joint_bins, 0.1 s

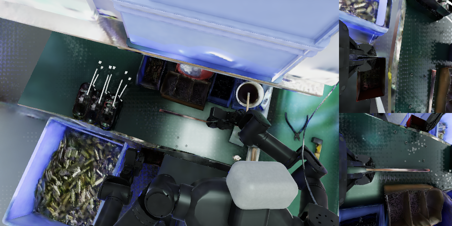R joints -45 -18 73 -93 -6 51 43, 372 94 12, -2 48 -88, 100 4 1, 8. L joints 68 26 17 -117 37 15 -2, 119 393 -45, 56 -4 -83, 4 -100 7, 3. Camera 77 228 1367, 21 5 -98, 27 -96 0

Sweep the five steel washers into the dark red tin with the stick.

127 128 129 128 126 128 126 15 127 128 128 129 128 128 128 0
